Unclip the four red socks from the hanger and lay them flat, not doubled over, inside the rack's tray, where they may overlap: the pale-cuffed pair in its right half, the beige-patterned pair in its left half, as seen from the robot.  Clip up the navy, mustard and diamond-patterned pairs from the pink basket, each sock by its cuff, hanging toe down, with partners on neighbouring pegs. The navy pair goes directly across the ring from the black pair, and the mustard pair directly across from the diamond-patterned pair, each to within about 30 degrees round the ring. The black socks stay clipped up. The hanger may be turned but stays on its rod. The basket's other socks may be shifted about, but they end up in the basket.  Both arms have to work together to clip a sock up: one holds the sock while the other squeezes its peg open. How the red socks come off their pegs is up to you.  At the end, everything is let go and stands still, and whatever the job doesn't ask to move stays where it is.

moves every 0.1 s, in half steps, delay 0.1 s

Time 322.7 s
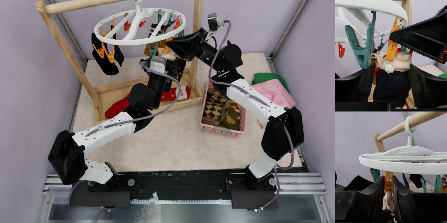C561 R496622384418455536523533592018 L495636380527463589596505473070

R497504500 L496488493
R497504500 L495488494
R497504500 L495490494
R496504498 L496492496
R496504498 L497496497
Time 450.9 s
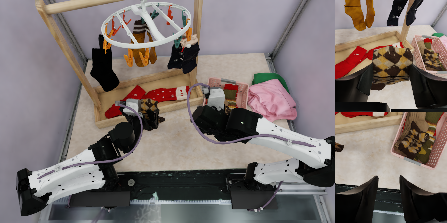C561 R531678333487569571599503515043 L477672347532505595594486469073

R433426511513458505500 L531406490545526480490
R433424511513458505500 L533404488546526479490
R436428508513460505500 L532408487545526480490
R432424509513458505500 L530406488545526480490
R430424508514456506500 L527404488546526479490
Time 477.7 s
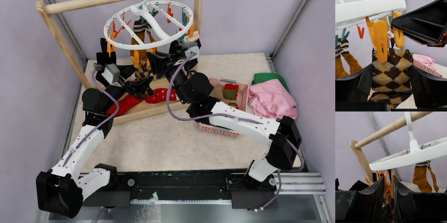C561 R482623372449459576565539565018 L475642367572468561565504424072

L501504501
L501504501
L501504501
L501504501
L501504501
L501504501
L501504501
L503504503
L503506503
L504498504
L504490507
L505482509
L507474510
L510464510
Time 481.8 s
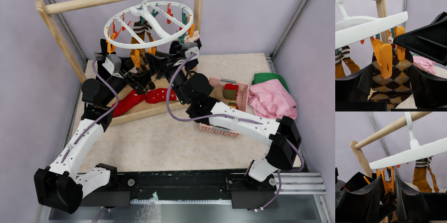C561 R481624372450460576566540564030 L477634370572468562566503425072

R499488499503500503510 L501502499
R503480497504500504500 L501508499
R504474496505498506500 L503508500
R504474496507498504500 L503508500
R503480494507498504500 L503514500
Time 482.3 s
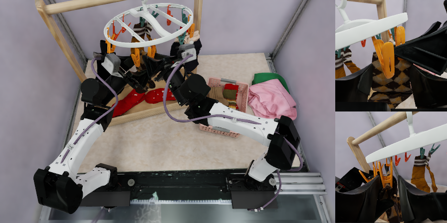C561 R481626372450462578567540563039 L477633370572467562566503425072

R504486496505498506500 L503520500
R506492497505500506500 L501526501
R506494497505500506500 L501530501
R504494496505500506500 L503530500
R504496496506500503500 L503526500
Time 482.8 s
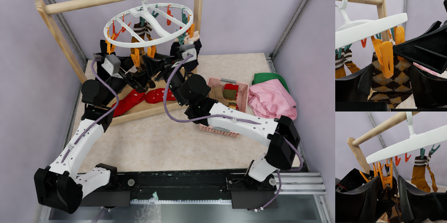C561 R481626372450461577567540563039 L477634370571466561566504425072

R504494496506500503500 L503524500
R504494496 L503524500
R503494497 L503524500
R503494497 L503522500
R503494497 L503516500
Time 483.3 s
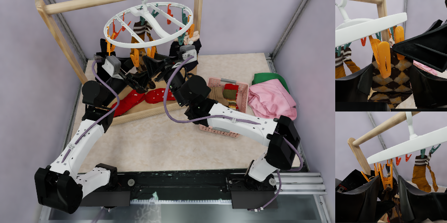C561 R481626372451460577566540563039 L477635370571467562566503425072

R501496499 L503508500
L501506499
L501506499
L501506499
L501504499
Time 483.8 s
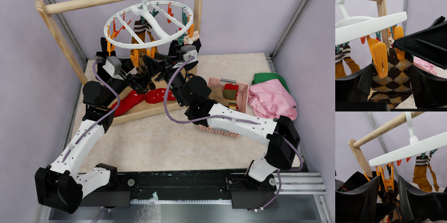C561 R481626372451459577566539564039 L477636370571467562566503425072

hold
hold
hold
hold
hold
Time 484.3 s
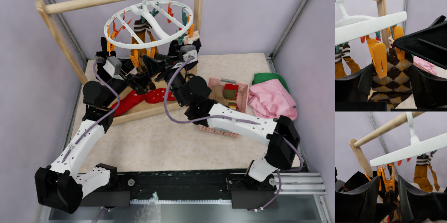C561 R481625372450458576566539564039 L477636370571467562566503425072

hold
hold
hold
hold
hold
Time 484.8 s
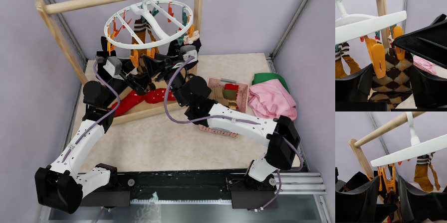C561 R481625371450458576566539564039 L477637370572468562566503425072

hold
R500502500499500501512 L500496500501500499514
R499506499499500501512 L500498500501500499513
R512516478499500501508 L500498500501500499511
R524526458 L499496501
R539532445 L481516488
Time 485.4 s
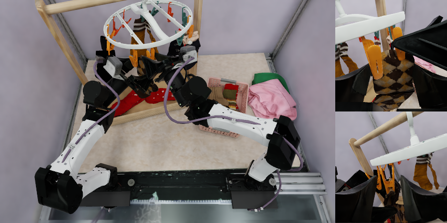C561 R482630370449461577567539564050 L478637369573469561565503424085

R550514437500502503500 L463534472
R543502452 L461532470
R557510474490510498508 L465526456504502496500
R570524490478516491508 L476516448507508493500
R562534496475514488507 L483518456506508495500
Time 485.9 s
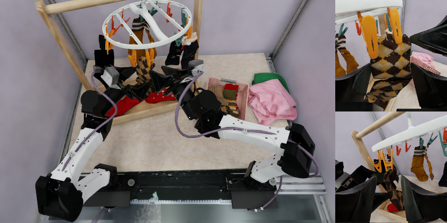C561 R488632362448463577567539564054 L474644364573470561565502424085

R562544502471516483509 L505512446506516492500
R559558508468516481508 L525502439507524490500
R556576510464516476506 L538506429506530489500
R565582511461516476508 L548506420506534486500
R569578509461518476508 L551502417506536486500
